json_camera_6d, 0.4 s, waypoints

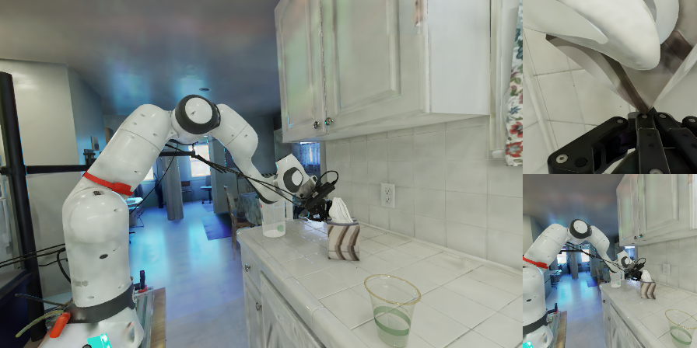R 288 208 894, 59 79 16, -79 61 -9, 0. Camera 388, -7 -100 -7
{"arm": {"position": [0.288, 0.208, 0.894], "rotation": [0.169, 0.078, -0.983, -0.789, 0.608, -0.087], "gripper": 0.000}}

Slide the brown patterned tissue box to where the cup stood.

{"arm": {"position": [0.286, 0.208, 0.893], "rotation": [0.171, 0.077, -0.982, -0.794, 0.602, -0.091], "gripper": 0.000}}
